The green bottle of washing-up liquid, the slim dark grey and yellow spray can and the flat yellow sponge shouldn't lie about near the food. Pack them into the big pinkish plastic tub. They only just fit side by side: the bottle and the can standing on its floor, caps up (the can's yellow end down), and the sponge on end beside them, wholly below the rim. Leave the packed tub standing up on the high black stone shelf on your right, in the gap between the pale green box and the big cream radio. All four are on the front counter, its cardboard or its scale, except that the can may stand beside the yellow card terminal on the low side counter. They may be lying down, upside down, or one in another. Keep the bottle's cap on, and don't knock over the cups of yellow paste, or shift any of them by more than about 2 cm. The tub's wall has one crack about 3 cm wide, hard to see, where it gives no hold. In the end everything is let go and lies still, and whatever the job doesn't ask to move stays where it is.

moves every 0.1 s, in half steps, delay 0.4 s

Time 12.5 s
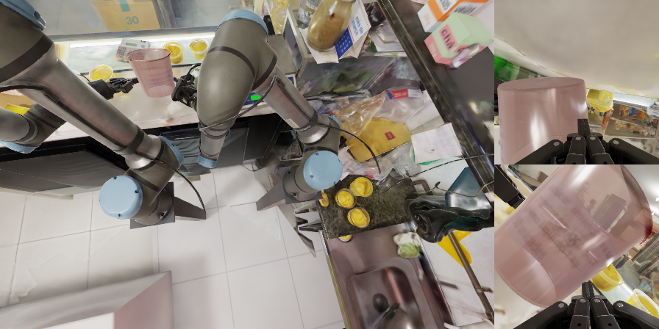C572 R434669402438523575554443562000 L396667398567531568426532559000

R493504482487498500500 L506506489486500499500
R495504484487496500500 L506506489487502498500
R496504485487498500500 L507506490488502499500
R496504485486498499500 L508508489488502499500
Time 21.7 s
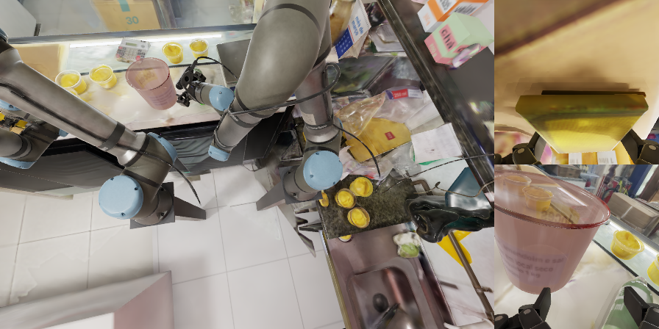C572 R443667392438552559552470580088 L274682357430569518475500403087

L500500500500500500460
L500500500500500500460
L500500500500500500460
L503468500502502501490
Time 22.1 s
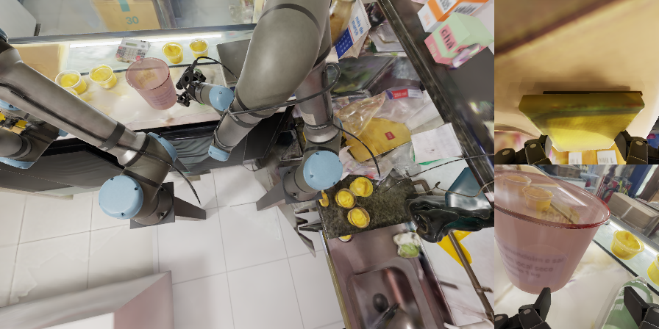C572 R443667392438552559552470580088 L274682357430569518476500403073

L507434500
L546408509514520511490
L580408517526534519490
L609416524535548526490
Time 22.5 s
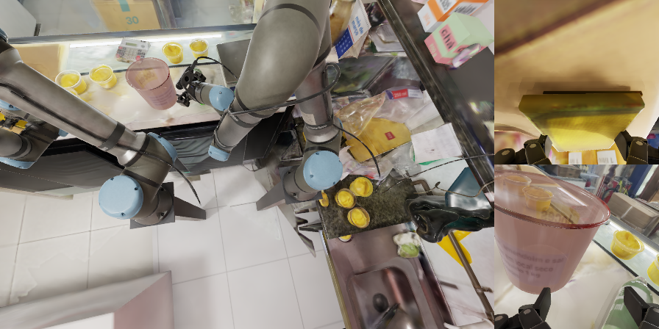C572 R443667392438552559552470580088 L274682357430569518475500403073

L615418526538548529490
L622422527540550530490
L622422527540550530490
L622426527538550529490
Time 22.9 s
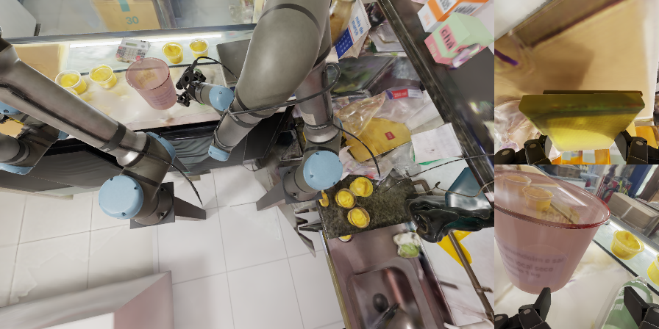C572 R443667392438552559552470580088 L284667359429561535461508408073

L624426525538550529490
R497468500502488497500 L625426523538550529490
R494434498505476494500 L625426523538550529490
R490386497509460492500 L616432522535548526490
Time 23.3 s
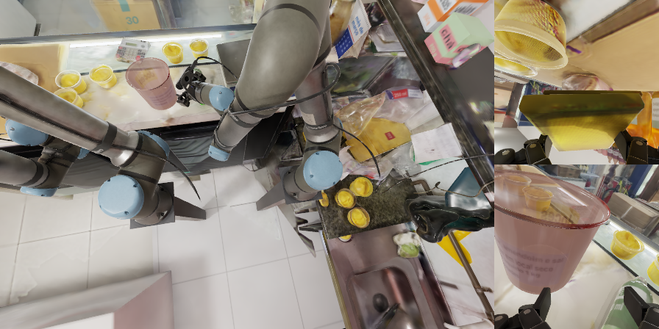C572 R443667392438552559552470580088 L306652365437534570432519429073

R488368496510454490500 L609436522534544525490
R488352496510448490500 L594444518529538522490
R488354496510448490500 L584450515527534518490
R489352494510448490500 L581452516524534518490
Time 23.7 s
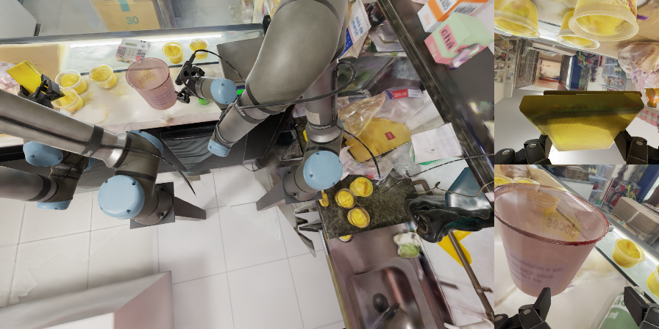C572 R442660392434552554543467584088 L329638369460504592410518460073

R489354494511448488500 L585448516526536519490
R489352494511448488500 L603438520532542524490
R488354496513448490500 L617430520538546526490
R474358491513444490500 L626432522540552530490
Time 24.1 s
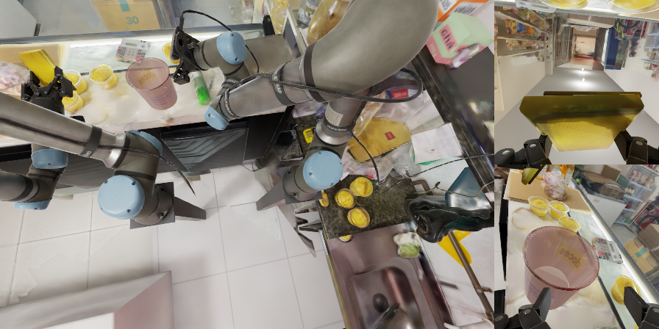C572 R439634391423554534511460591088 L347628373485481597401510486073

R462362487512438487500 L624440521542554531490
R424402478512434487500 L617456518542556531490
R394444471514434485500 L612468517543554532490
R381502468511446488500 L595484514538548529490
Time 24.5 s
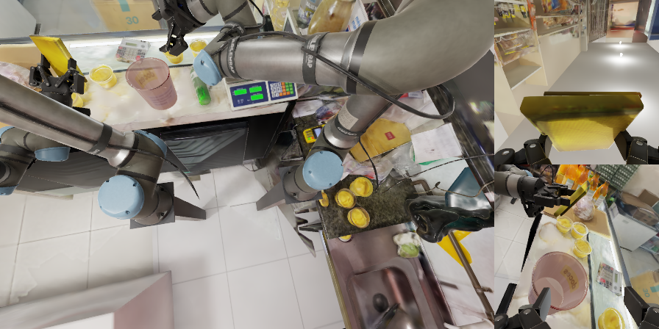C572 R437607390420559511478454586088 L366617376515461591401494514073

R388528469509458492500 L583492512534544525490
R417544478505474494500 L558498506524534518490
R438534483504482495500 L544500505518524513490
R470520493502492497500 L519500502510510507490
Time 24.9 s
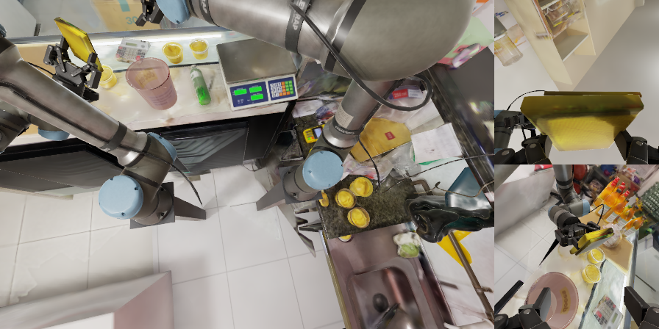C572 R422590386426565484442451565088 L387609380553447566415468542073

R485512496 L509500502503504502490
R498504499
hold
hold
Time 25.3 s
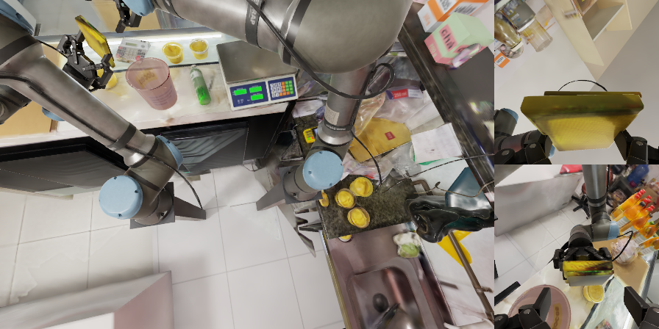C572 R408595382432569474430451553088 L398608381570445545429452551073

hold
R483520492498496503500
R468538486496494505500
R463542482498496503500
R469536484
R477526490
R480524493
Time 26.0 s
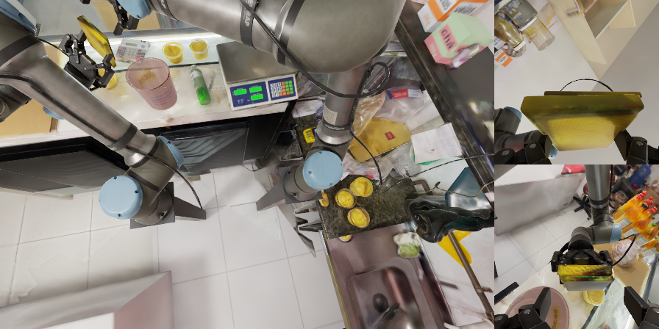C572 R405597381432568473430451551088 L399608381571445544430451552073

R490512497
R494506498
hold
hold
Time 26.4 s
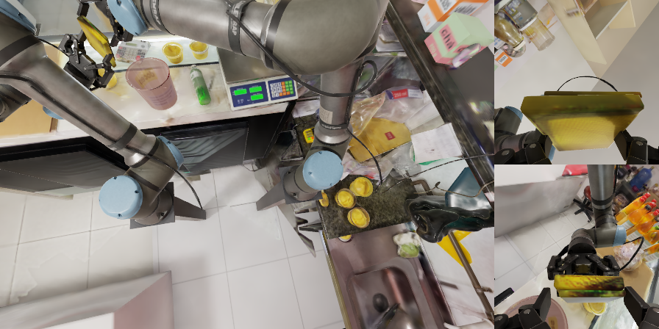C572 R400603379432568472430450551088 L399608381571445544430451552073

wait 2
R500498500500500500460
R500498500500500500460
R500498500500500500460
R500500500500500500460
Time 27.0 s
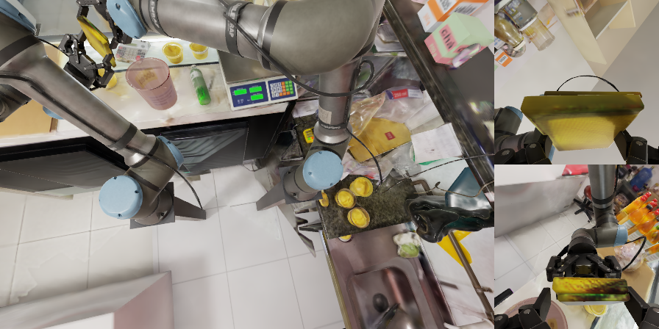C572 R399605378432568472430450551088 L399608381571445544430451552073

R501500498500500500460
R501500498500500500460
R501500498500500500460
hold
